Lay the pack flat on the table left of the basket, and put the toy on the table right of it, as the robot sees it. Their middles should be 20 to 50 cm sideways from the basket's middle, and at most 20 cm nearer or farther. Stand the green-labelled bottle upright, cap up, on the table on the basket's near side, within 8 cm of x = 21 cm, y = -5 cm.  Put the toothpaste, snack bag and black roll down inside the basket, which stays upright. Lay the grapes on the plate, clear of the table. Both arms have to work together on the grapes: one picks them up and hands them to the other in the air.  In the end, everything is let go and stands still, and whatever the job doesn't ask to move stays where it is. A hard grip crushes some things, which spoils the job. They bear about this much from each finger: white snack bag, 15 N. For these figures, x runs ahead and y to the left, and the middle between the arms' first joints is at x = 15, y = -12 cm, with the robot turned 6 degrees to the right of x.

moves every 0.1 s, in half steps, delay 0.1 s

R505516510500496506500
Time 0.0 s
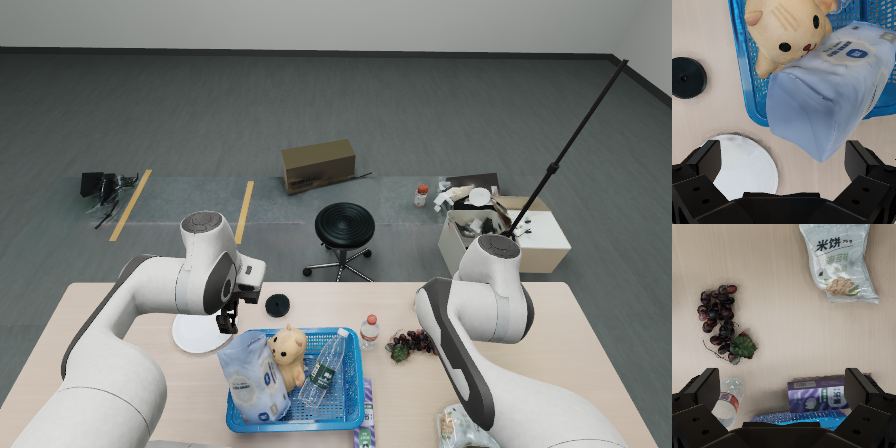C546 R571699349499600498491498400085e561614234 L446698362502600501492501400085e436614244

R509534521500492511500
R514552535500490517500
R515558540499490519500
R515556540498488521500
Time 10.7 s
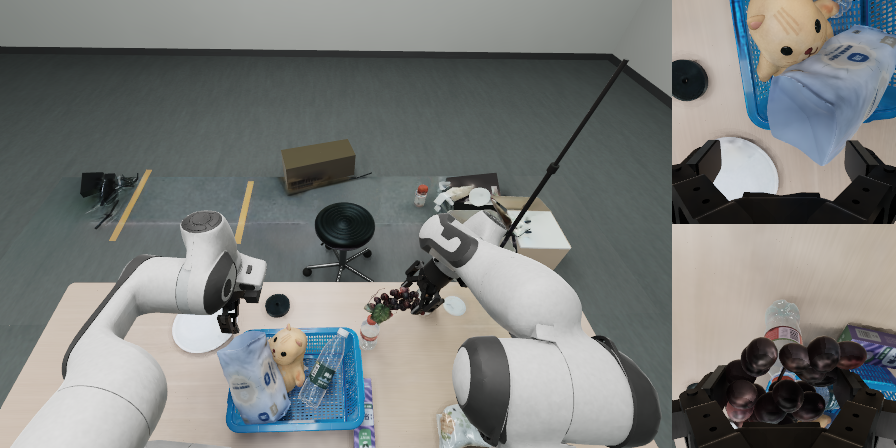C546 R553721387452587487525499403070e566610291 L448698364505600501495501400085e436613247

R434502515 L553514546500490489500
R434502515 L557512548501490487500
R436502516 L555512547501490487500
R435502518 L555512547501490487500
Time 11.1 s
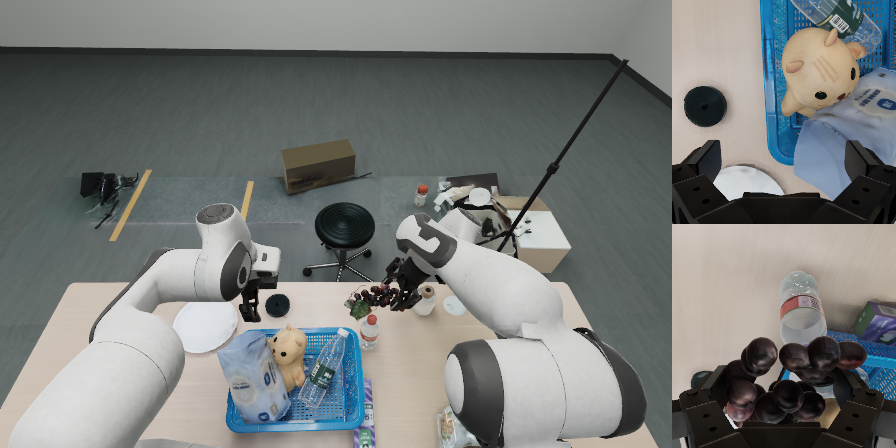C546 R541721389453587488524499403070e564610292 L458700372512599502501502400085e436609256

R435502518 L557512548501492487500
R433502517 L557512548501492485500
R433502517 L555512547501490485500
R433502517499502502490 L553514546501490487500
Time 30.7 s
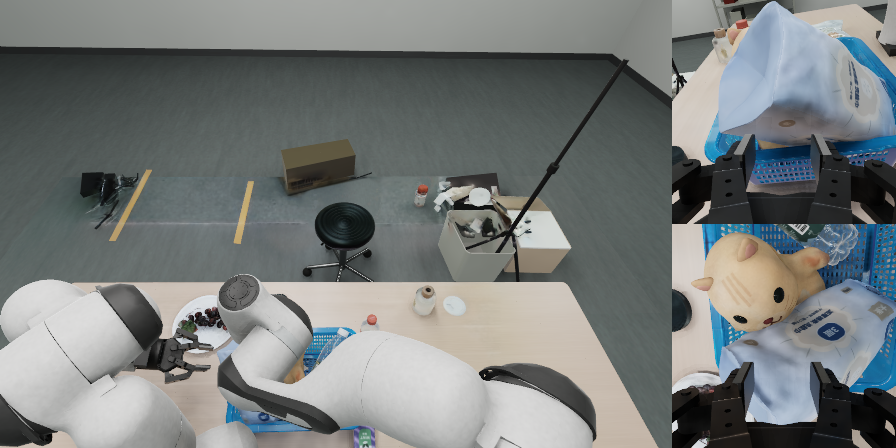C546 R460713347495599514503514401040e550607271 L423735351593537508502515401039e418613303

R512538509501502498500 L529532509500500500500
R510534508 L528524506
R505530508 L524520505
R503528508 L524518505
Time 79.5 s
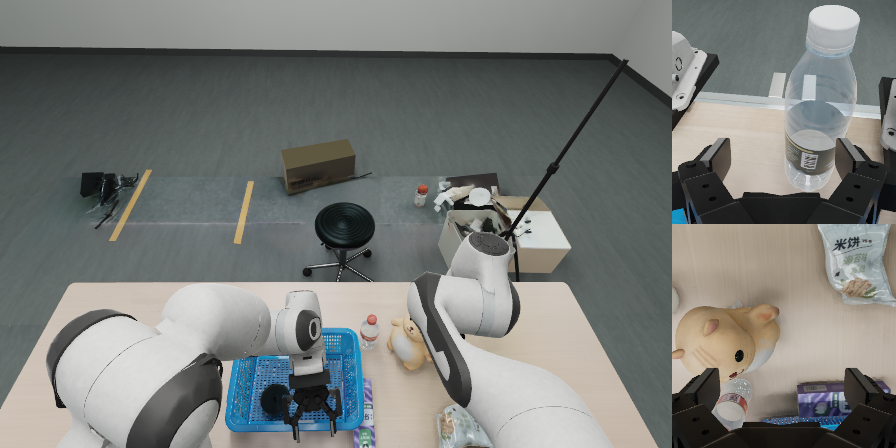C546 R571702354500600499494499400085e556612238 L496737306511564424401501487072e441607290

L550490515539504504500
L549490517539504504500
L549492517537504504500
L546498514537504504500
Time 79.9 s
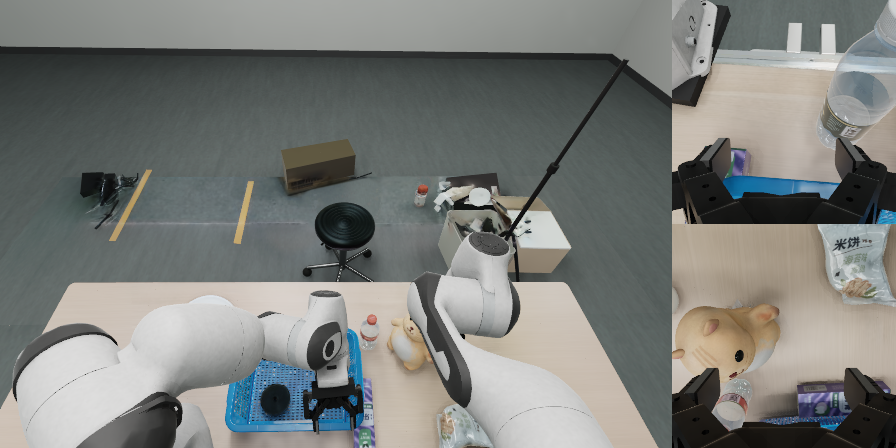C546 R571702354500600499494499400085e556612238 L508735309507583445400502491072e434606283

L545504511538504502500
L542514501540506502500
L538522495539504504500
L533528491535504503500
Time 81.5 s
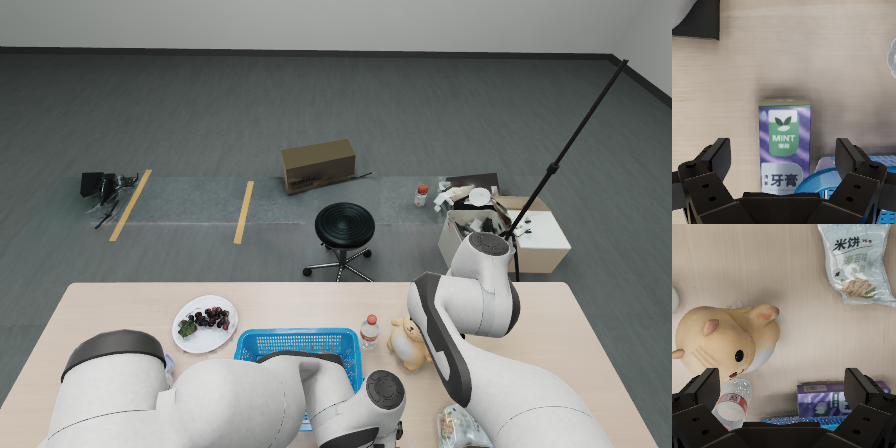C546 R571702354500600499494499400085e556612238 L525746306500600500400500501072e443606278

L500498504
L500498504
hold
hold
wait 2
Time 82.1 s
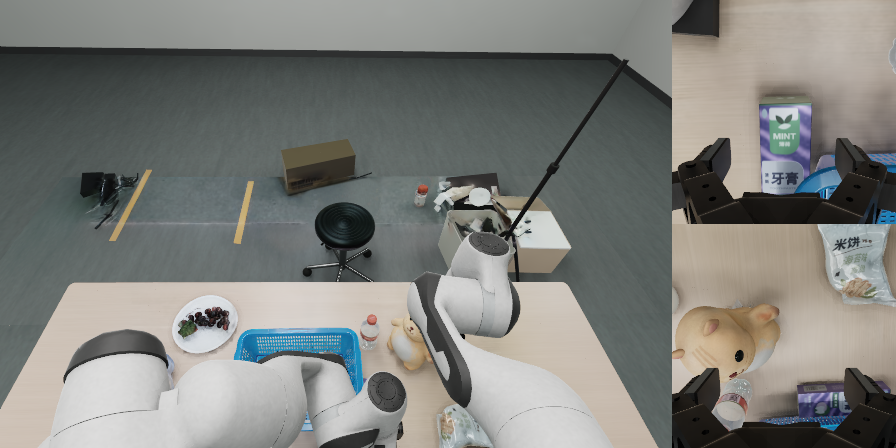C546 R571702354500600499494499400085e556612238 L525746307500600500400500500072e445606279

hold
L500516496
L498532493
L498552489
L499558487
L500556489
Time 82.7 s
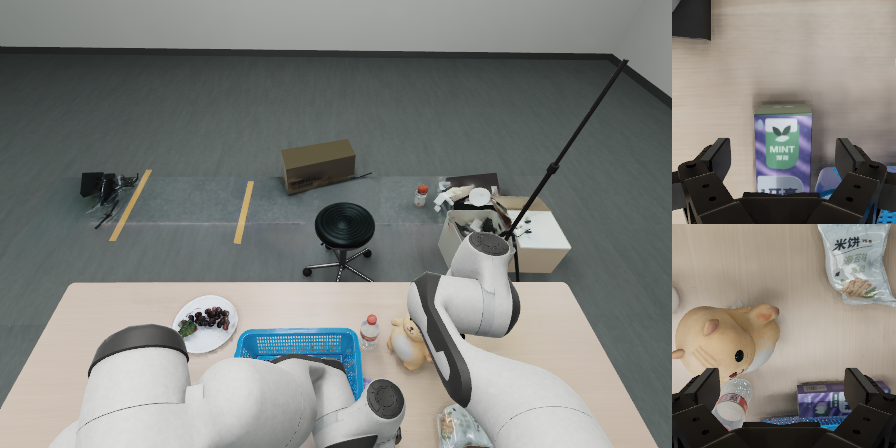C546 R571702354500600499494499400085e556612238 L525755304499600500400499500072e452607281

L501552492
L501548498
L500544500
L502542501
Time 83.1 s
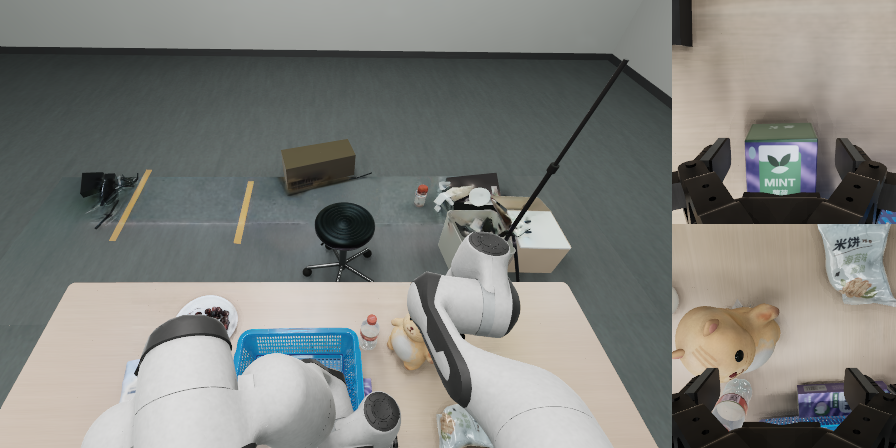C546 R571702354500600499494499400085e556612238 L524765303499600500400499500072e463610286

L502544501
L504526501
L504508501
L503494503501500498460
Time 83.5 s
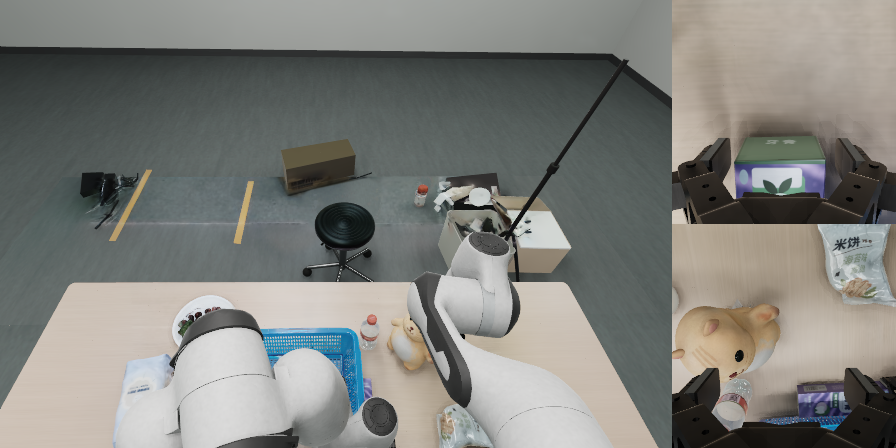C546 R571702354500600499494499400085e556612238 L525771303500600500400500500072e470613289

L497496501500500500460
L496500499500500500461
L500498500501500498469
L500498500501500498478
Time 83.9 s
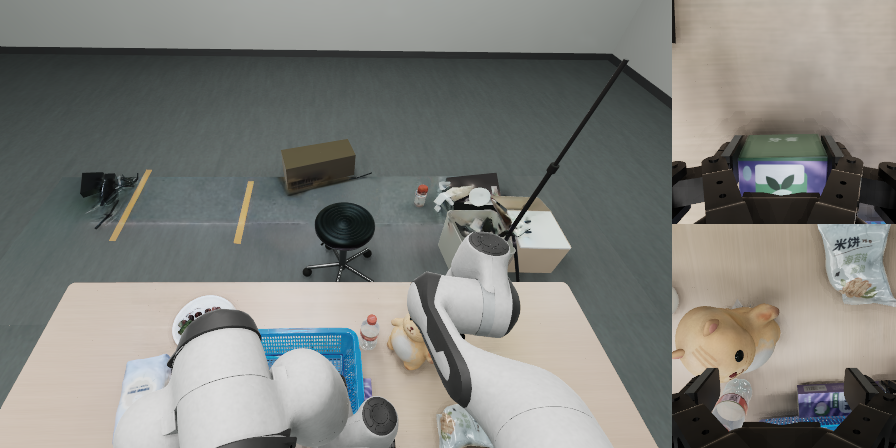C546 R571702354500600499494499400085e556612238 L525770303500600500400500500046e470613289

L500502500500500500484
L500502500500500500484
L500502500500500500484
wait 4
L510494502
L521488502
L531480503
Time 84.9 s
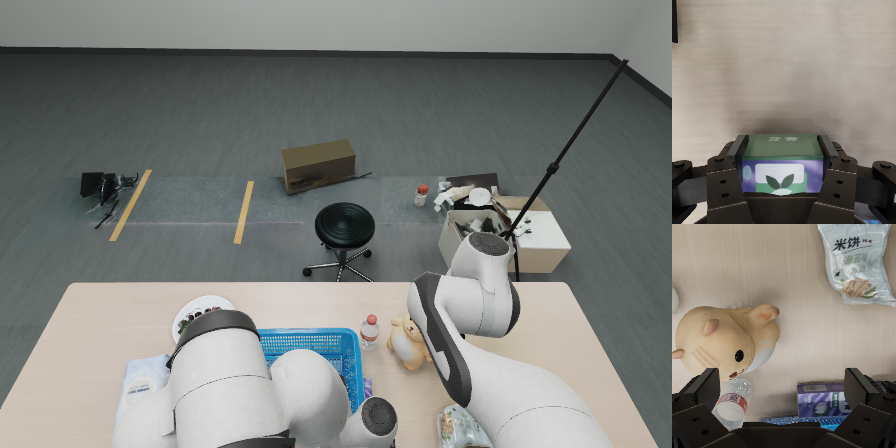C546 R571702354500600499494499400085e556612238 L526770304501600500400501500047e469613289

L533476502
L532470506
L532464510
L530460516
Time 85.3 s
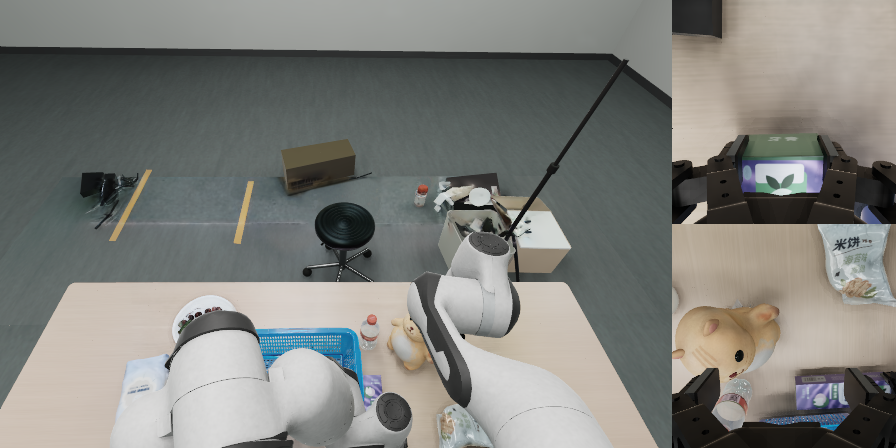C546 R571702354500600499494499400085e556612238 L533765305501600500400501500047e468612288

L529458520
L518442526
L510424530
L500404532
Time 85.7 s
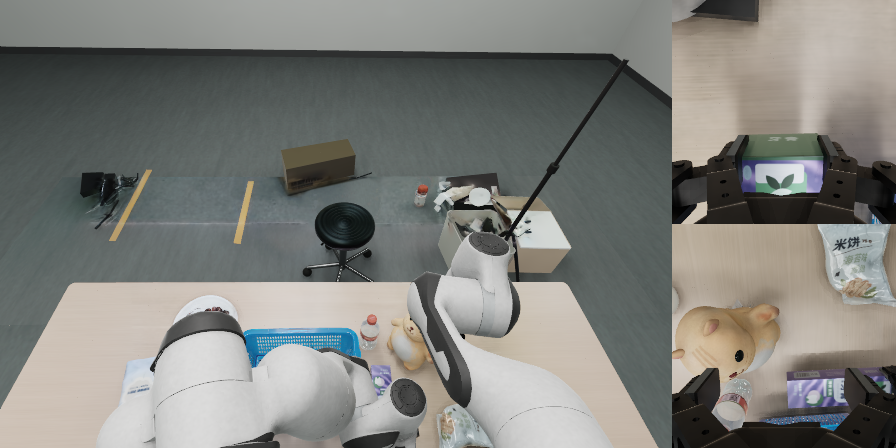C546 R571702354500600499494499400085e556612238 L538755310501600500400501500047e461610286

L495398535
L495438519
L496480505
L498508493
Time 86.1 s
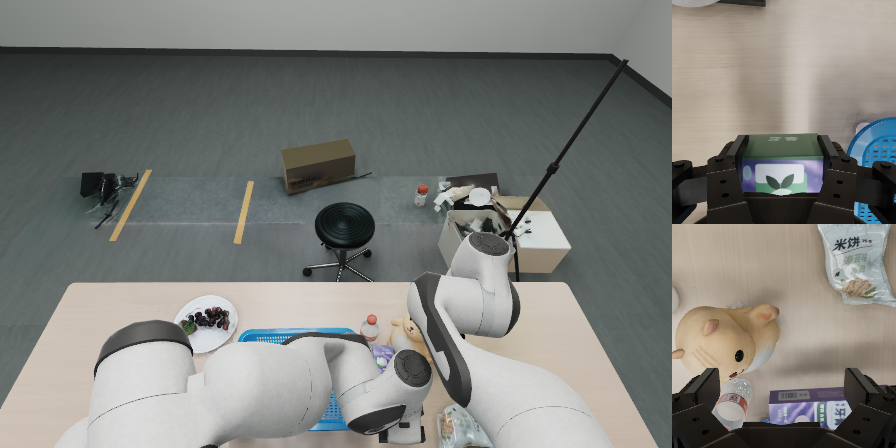C546 R571702354500600499494499400085e556612238 L538742315500600500400500500047e451607282

hold
L502490501
L498494499
hold
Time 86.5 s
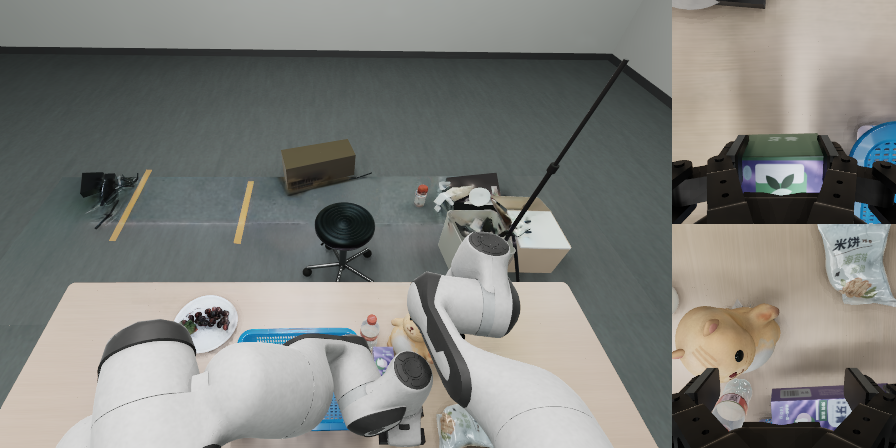C546 R571702354500600499494499400085e556612238 L538742314500600500400500500047e451607282

hold
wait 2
L492494510500490500490
L484488520501478498490
L473482530503470499490
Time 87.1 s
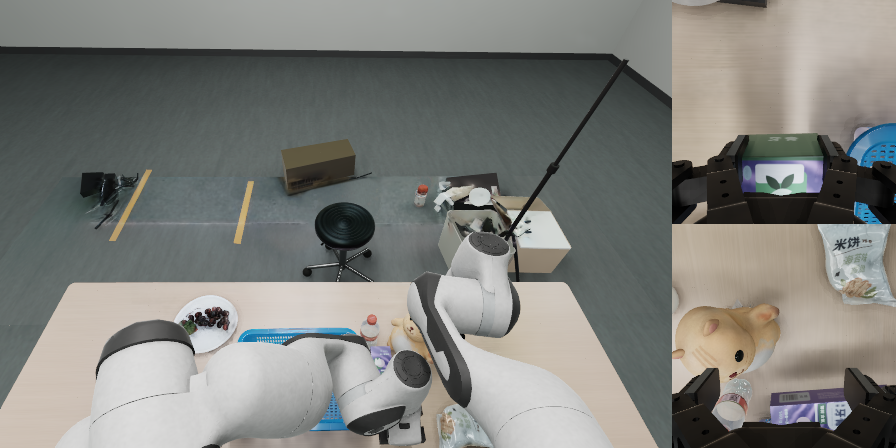C546 R571702354500600499494499400085e556612238 L537741316501600500400501492047e450607282

L468482533503466499490
L468484533503464499490
L470486533503464499490
L468488533503464499490
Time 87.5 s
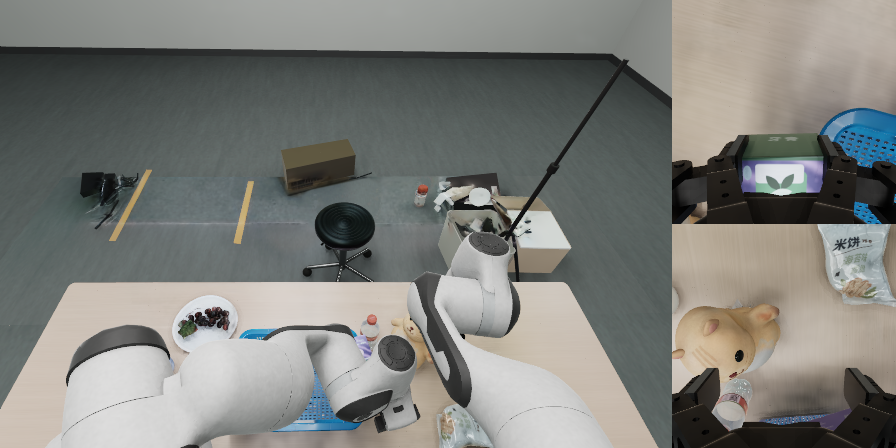C546 R571702354500600499494499400085e556612238 L530737323502600502406503465047e445606280

L468492533503466499490
L466498534503466499490
L466500534503464499490
R513510490495508507460 L466502534503464499490
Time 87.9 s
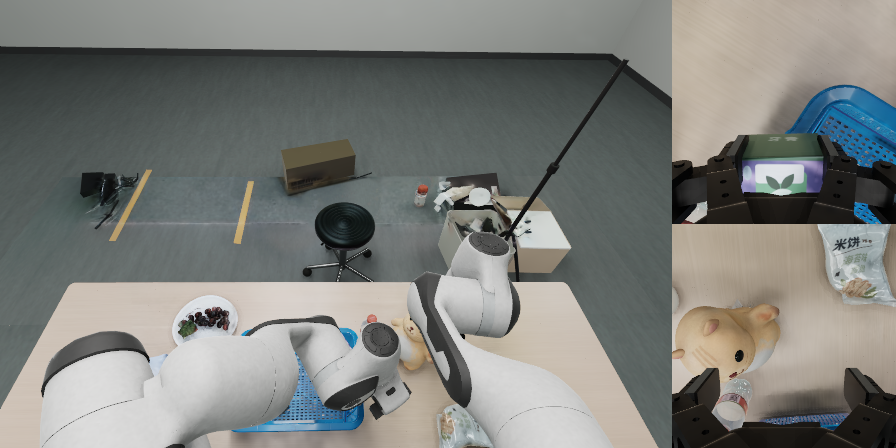C546 R571702354500600499494499400085e556612239 L524737330502600504419504441047e441606278

R526518482489518511460 L465504536503464499490
R539528476485524518460 L466506534503464499490
R541530477482526519460 L467506535504466500490
R542528475481528521469 L467504535504466500490
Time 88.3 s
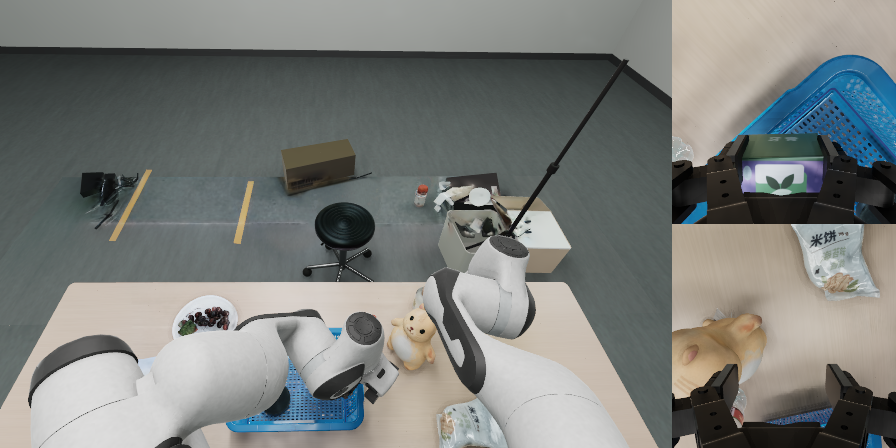C546 R578708349489599490478488403051e557610244 L517738338502600506438506421047e440606278

R544526476481528521479 L467504535503464497490
R544528476481528521489 L466504534503464497490
R544530476481528521500 L466504534503466499490
R543528478481528521500 L466504534503466499490
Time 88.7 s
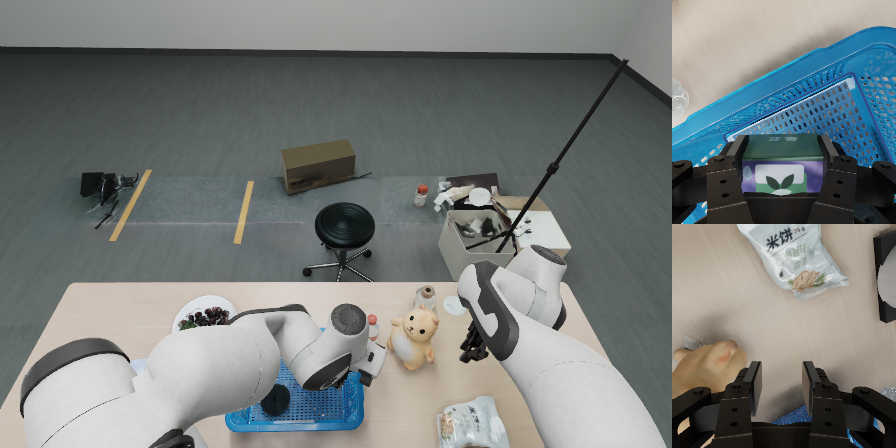C546 R586713344473595482463473411029e560608252 L511738344502600508459508409047e440606278

R542526475481528521500 L467504535503464499490
R544526476481528521500 L467516535503464499490
R544528476481528521500 L469524535503466499490
R543528478482526519500 L477546532503474499490
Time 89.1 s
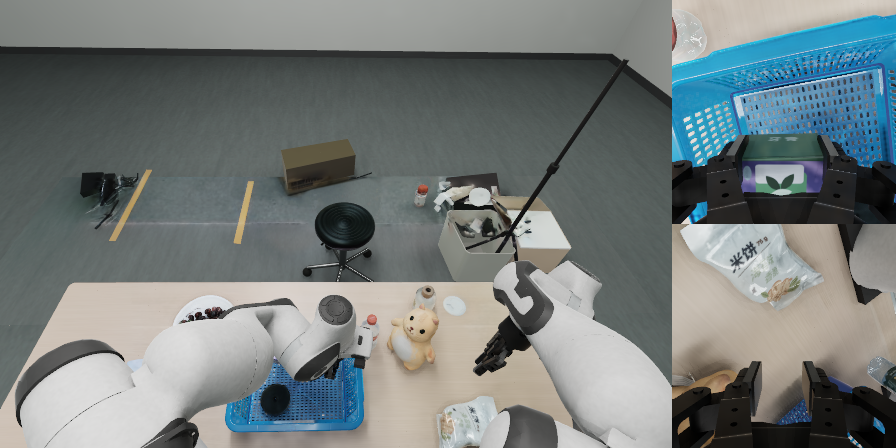C546 R596720337453585477450453428029e567606266 L503741352500600510489510401047e442606281

R542528480482526519500 L484558526502484501490
R543526478481528521500 L495568518502494501490
R545528477481528521500 L501566515
R547528477481528521500 L502564511
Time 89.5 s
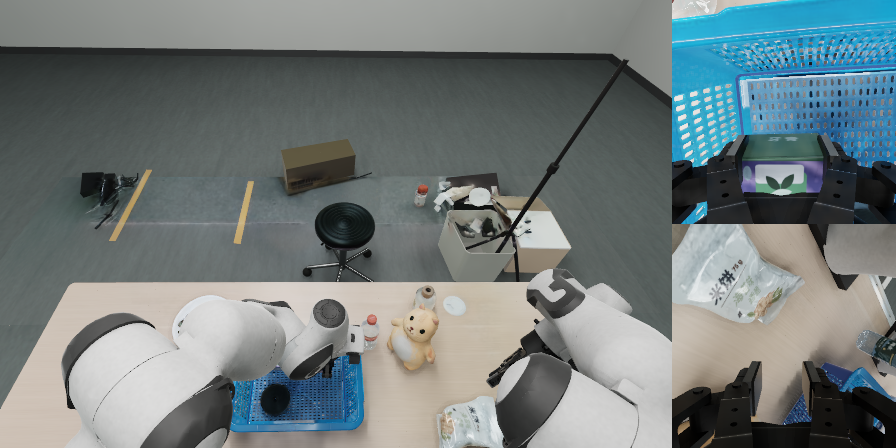C546 R605726331437574477444436447029e577608278 L501754356500599511496511401047e450608292

R544528481481528521500 L500562511
R545526479481528521500 L502550511
R547528479482528519500 L501538509
R545526479482528519500 L500532506
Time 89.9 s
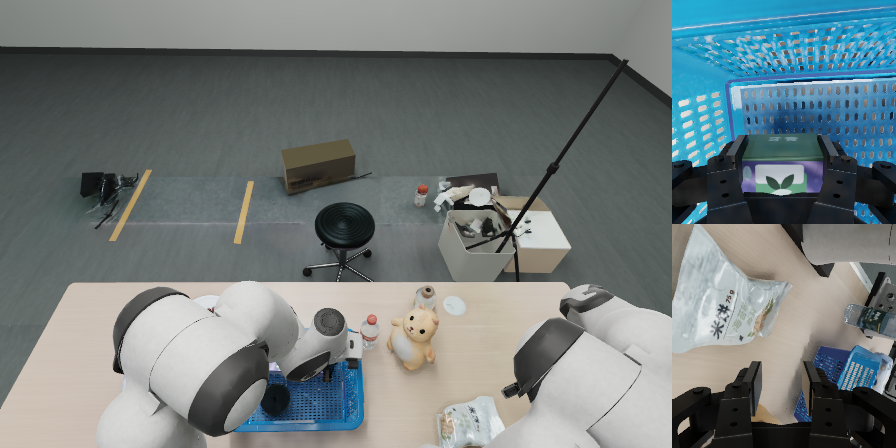C546 R614732326423561482445422469029e588614291 L501764358500599511496511401047e457612303

R545528479484528520500 L500534504
R545532479483528521500 L500522504
R547536479481528521500 L500508504
R535544486485522516500 L499498502500500500514
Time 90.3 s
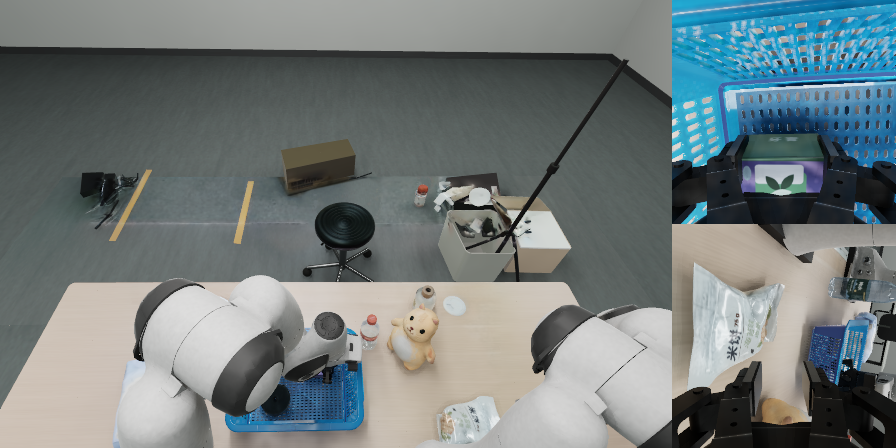C546 R623739321412547492453412491029e600622299 L501768358500599511496511401047e460614307

R522544493492514510500 L500500500500500500513
R510536497496508505500 L500500500500500500513
R506518500 L500500500500500500506
R506518502
